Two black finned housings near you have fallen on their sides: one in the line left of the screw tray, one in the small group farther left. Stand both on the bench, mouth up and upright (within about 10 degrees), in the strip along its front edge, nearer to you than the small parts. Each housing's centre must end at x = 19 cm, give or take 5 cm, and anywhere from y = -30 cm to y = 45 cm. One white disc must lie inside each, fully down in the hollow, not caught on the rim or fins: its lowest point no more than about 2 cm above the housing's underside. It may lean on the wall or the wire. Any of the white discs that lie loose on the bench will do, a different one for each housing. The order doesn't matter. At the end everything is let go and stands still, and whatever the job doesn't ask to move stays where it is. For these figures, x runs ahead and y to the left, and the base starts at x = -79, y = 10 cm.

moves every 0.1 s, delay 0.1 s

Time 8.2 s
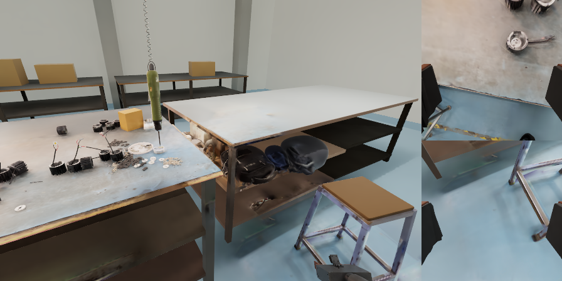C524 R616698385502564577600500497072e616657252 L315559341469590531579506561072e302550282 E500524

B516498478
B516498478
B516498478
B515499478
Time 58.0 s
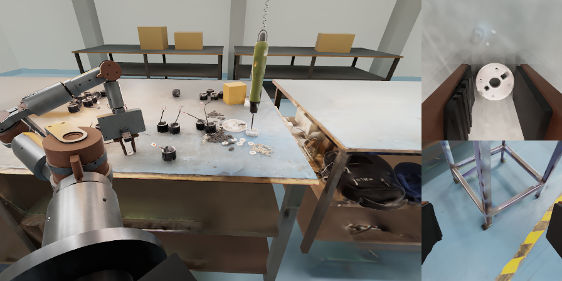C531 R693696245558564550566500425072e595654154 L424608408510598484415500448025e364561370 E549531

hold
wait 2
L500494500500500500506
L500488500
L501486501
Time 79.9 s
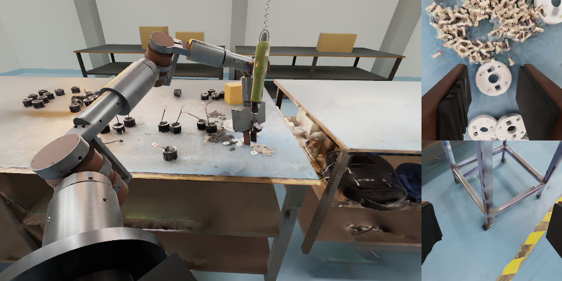C531 R693696245558564550566500425072e595654154 L542607425512598486423500436030e467516400 E549532

L501503500e505494494
L500503500e506492493
hold
hold
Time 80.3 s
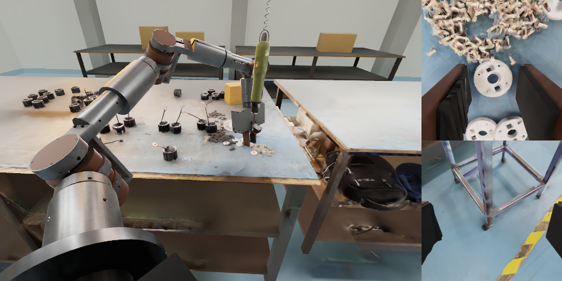C531 R693696245558564550566500425072e595654154 L541608425512598486423500436030e468515399 E549532

hold
hold
hold
hold
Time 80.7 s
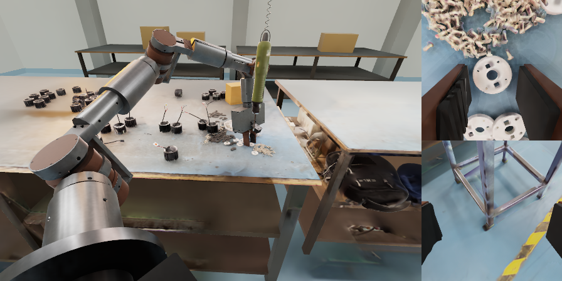C531 R693696244558564550565500424072e595654154 L542608425512598485423500436030e469515399 E549532

hold
hold
hold
hold
L500500500500500499489
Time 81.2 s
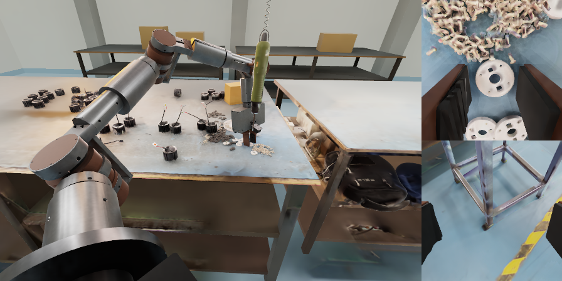C531 R693696245558564550566500425072e595654154 L541608425512598486423500436027e469515399 E549532

L500500500500500499489
hold
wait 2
L500494501500500500506
L499488501
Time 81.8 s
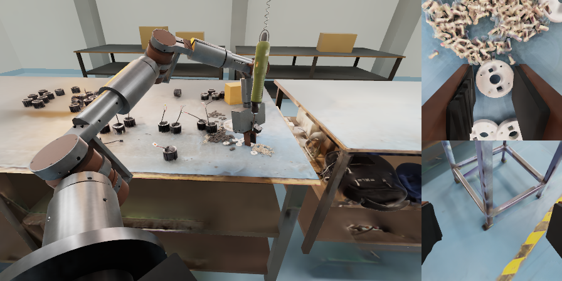C531 R693696245558564550566500425072e595654154 L541607425512598486423500436024e468514399 E549532

L499486501
L499490501
L500495501e504494494
Le505495495
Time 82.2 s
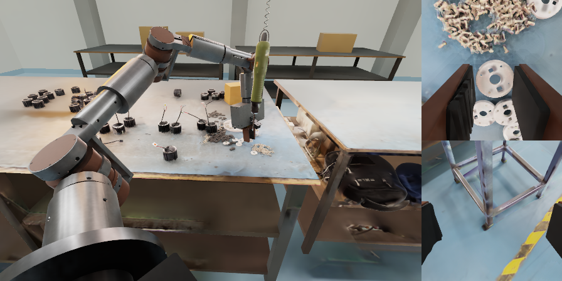C531 R693696245558564550566500425072e595654154 L541604425512598485423500436024e468513398 E549532

hold
hold
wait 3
L496498501e497498500
L485490503501499501500e487493500
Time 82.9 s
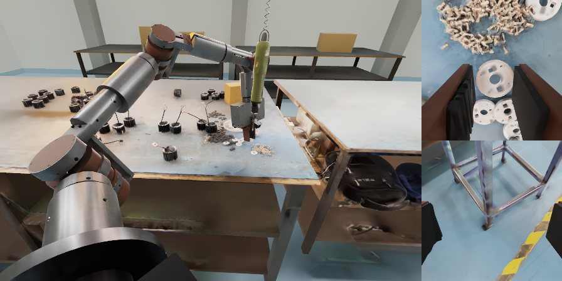C531 R693696245558564550566500425072e595654154 L540603426512598486423500436024e466511397 E549532

L470479505501498502500e472487499
L455471506501497502500e457484499
L443468505502496501500e443483497
L434468501501496501500e432486495
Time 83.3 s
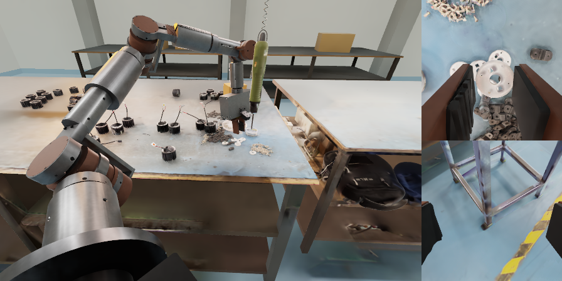C531 R693696245558564550566500425072e595654154 L523592427510599488426499433024e451506396 E549532

L427472495500497501500e426494494
L425479489499497501500e421503493
L428486483e421513492
L434495478499500499500e424524492
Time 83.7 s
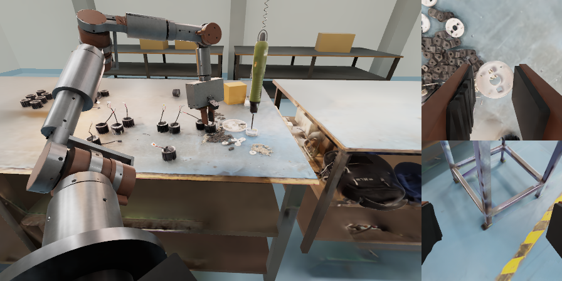C531 R693696245558564550566500425072e595654154 L488583422507599488429496430024e417508393 E549532

L442503474498502498500e430534493
L453509472498503497500e439541494
L464513472499504497500e450545496
L474515473500505497500e461546498
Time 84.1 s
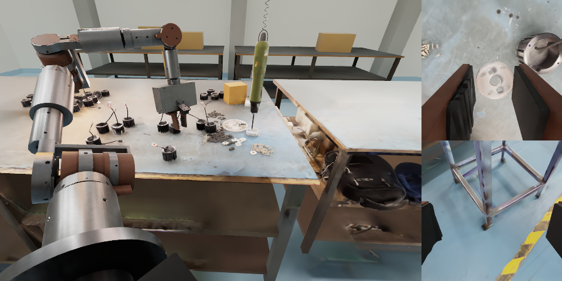C531 R693696245558564550566500425072e595654155 L470586411509599486426497433024e395521391 E549532

L482515477500505497500e471543500
L489512481501505497500e480537501
L494509486501504497500e488529501
L498506492500503498500e494517501
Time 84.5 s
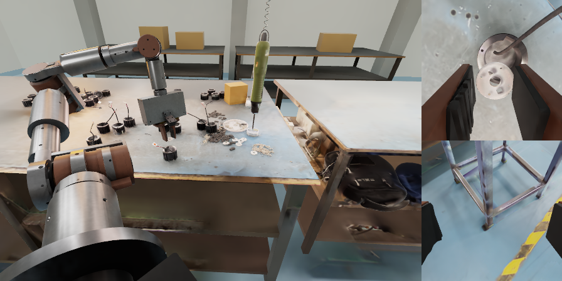C531 R693696245558564550566500425072e595654154 L464592403511598486421500438024e385535391 E549532

L500502497e498506501
hold
hold
hold
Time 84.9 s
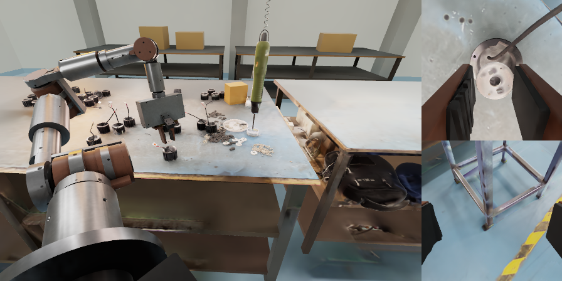C531 R693696245558564550566500425072e595654154 L464592403512598486421500439024e384539391 E549532

hold
L499505499e499506501
L499512497e498514503
L500513496e498515503
L500507497e499508501
L500501499
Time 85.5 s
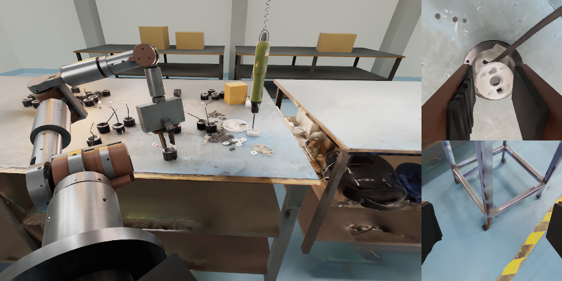C531 R693696245558564550566500425072e595654154 L464596401512598485421500439024e383542392 E549532

hold
hold
hold
L500505501
L500509502
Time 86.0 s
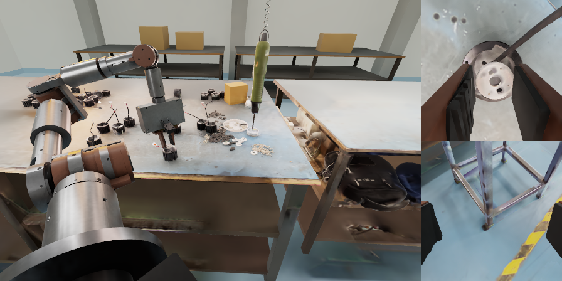C531 R693696245558564550566500425072e595654154 L463597402512598486421500439024e383543392 E549532

L500506501
hold
L500500500500500500514
L500500500500500500506
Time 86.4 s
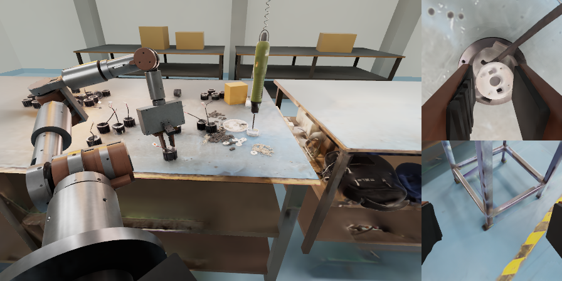C531 R693696245558564550566500425072e595654154 L463598402511598485421500439032e383544392 E549532

hold
hold
hold
hold
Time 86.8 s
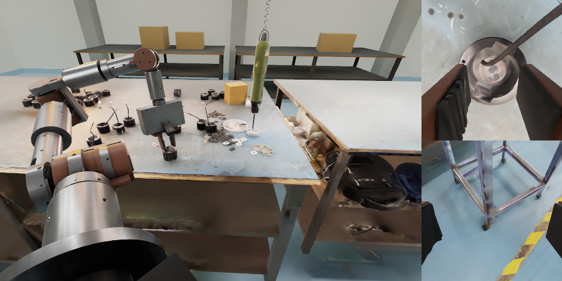C531 R693696245558564550566500425072e595654154 L463598402511598485421500439031e383543392 E549532

hold
L500494500
L500488500
L500486501
L500486501
L499486500
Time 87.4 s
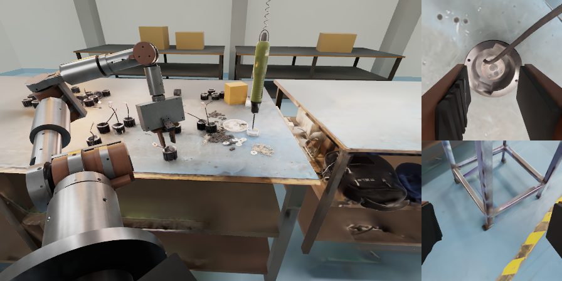C531 R693696245558564550566500425072e595654154 L464593402512598485421500439031e384539391 E549532

L499486500
L500486500
L500487500
L500487500500500500540
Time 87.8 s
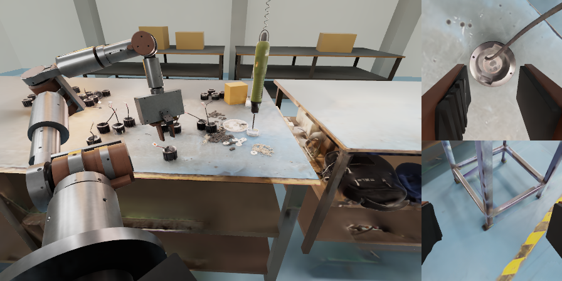C531 R693696245558564550566500425072e595654154 L463587402512598485421500439031e384534390 E549532

L500486500500500500540
L500486500500500500521
L500486500
L500486501
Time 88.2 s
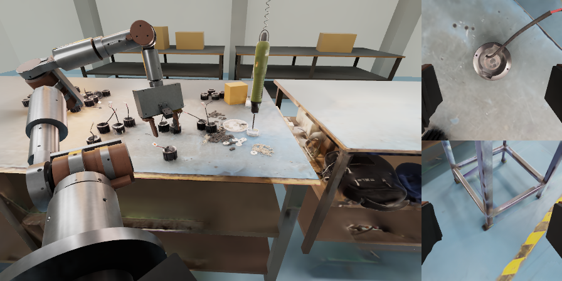C531 R693696245558564550566500425072e595654154 L463581402512598485421500439071e385530388 E549532

L500486501
L500486500
L500488500
L500494500
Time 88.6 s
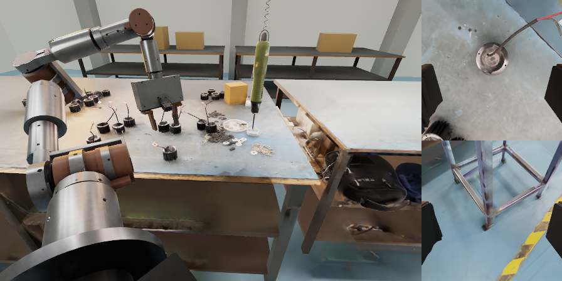C531 R693696245558564550566500425072e595654154 L463576402512598485421500439071e386526387 E549532

hold
hold
hold
hold
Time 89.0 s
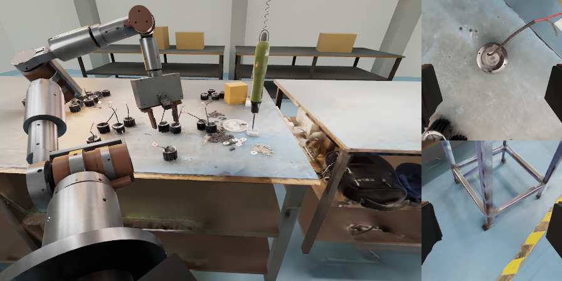C531 R693696245558564550566500425072e595654154 L463575402512598485421500439071e386525387 E549532

hold
hold
hold
hold
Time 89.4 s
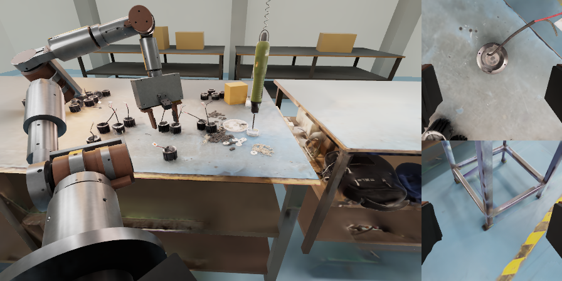C531 R693696245558564550566500425072e595654154 L463575402512598485421500439071e386525387 E549532

hold
hold
hold
hold
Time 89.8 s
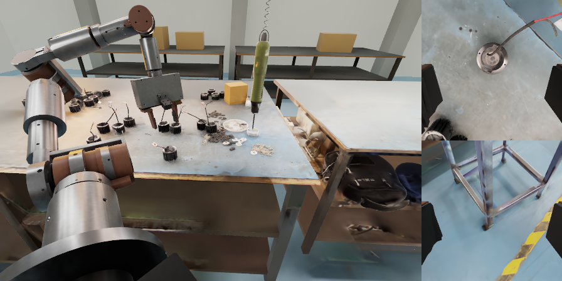C531 R693696245558564550566500425072e595654154 L463575402512598485421500439071e386525387 E549532

hold
hold
hold
hold
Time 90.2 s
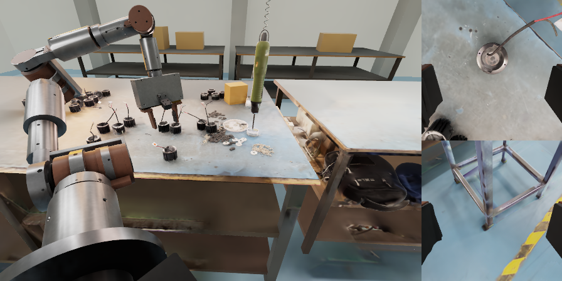C531 R693696245558564550566500425072e595654154 L463575402512598485421500439071e386525387 E549532

done
